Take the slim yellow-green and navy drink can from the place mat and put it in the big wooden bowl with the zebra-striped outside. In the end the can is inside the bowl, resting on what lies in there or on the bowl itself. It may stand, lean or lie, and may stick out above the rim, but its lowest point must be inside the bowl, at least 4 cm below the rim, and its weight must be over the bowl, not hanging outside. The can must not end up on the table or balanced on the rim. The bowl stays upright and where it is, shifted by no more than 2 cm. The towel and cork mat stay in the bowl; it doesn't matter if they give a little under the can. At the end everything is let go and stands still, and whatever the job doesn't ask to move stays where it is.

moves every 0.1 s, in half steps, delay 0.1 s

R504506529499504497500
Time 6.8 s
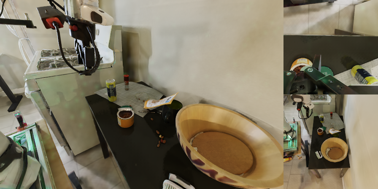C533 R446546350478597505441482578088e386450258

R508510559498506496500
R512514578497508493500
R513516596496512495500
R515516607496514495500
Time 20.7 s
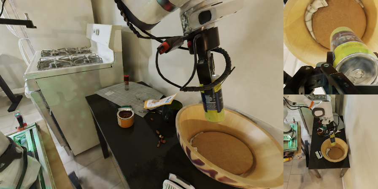C533 R556547322536590476554500584058e431447291

R495498497
R495498497
R495498497
R494498498
R494498498
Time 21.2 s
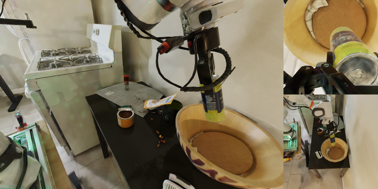C533 R556547321535590476554501584058e431447291

R492526502500502500490
R489556505
R490564508
R492586512
R495598514
R498586513
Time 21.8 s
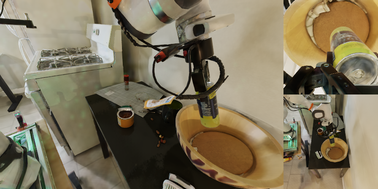C533 R555554322535590476553502585058e432448292

R498592513
R499592512503506499490
R500582510502506497490
R502578508501506498490
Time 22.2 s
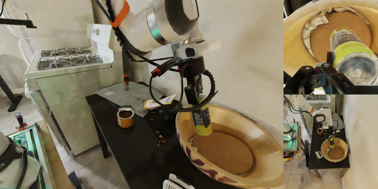C533 R554566323535591476553502585058e437450294

R501570506
R502562504
R502554504
R501546506
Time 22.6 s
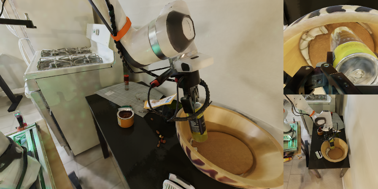C533 R553575323535591476554502584058e442452296

R501538506
R501532506
R501530506
R502530504
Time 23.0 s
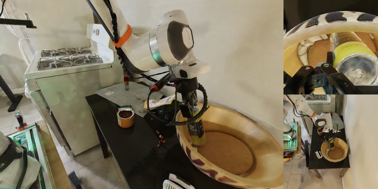C533 R553579323535591476554502584058e444454297

R502532504
R502532504
R502526504
R502520504
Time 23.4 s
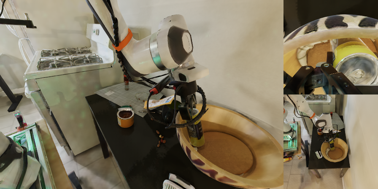C533 R553582323535591476554502584058e446455297

R502514504
R502512504
R502510504
R502508504
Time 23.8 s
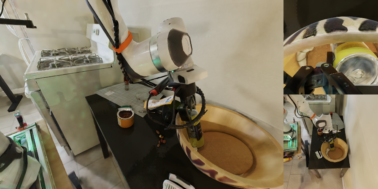C533 R553584324535590476555501584058e446455298

R503504502
R504500501
R504498501
R504498501
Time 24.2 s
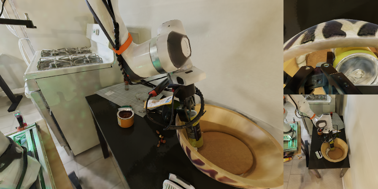C533 R553585324535590476556501583058e447456299

hold
hold
hold
hold
R498498499500500500522
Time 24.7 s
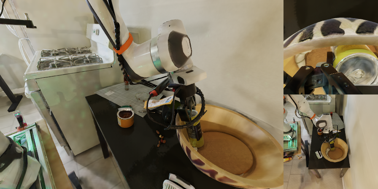C533 R554584324535590476556501583058e447456299

R497494501500500500522
R497492501500500500522
R493492500500500500514
R484488502
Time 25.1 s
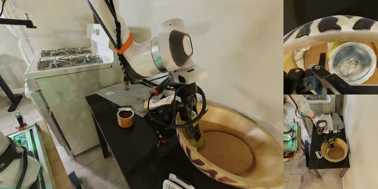C533 R555583325536590476555500583078e447456299

R477482501
R463450509
R449422514
R434400518
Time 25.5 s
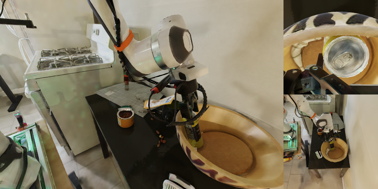C533 R555580326538590476555499583080e445455298

R422390522500500507500
R426422513500500507500
R437458501500498510500
R449494490500498510500
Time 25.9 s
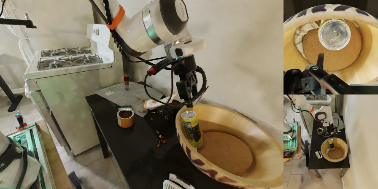C533 R552564331539589476556498583080e436450296

R459514486499500512500
R463518487499500512500
R466516489500500510500
R474510492500500507500
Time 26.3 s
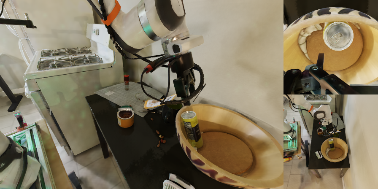C533 R549564330538589476556499583080e434449295

R482502495
R489496495
R494494498
R499496497
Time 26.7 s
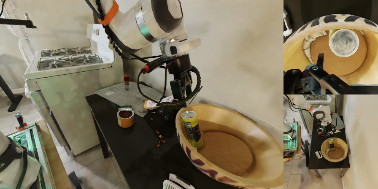C533 R546565329535590476556501583080e433448294

hold
hold
R504502501
R503502502
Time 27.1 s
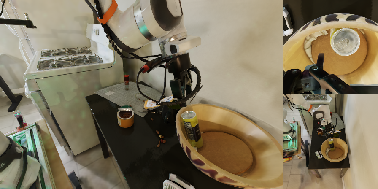C533 R545564329535590476556500583080e432448294

R503502502
R503502502
R503502502
R503502502
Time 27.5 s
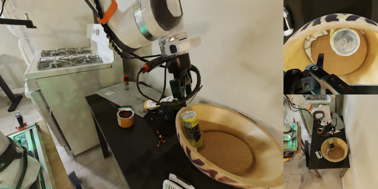C533 R545564329535590476556500583080e432448294

R503502502
R503502502
R503502502
R503502502
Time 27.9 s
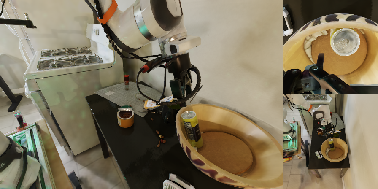C533 R545564329535590476556500583080e432448294

R503502502
R503502502
R503502502
R503502502
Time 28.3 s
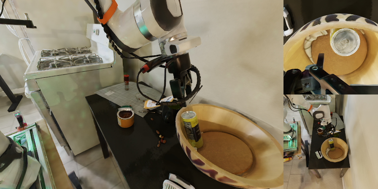C533 R545564329535590476556500583080e432448294

R503502502
R503500502
R503500502
done
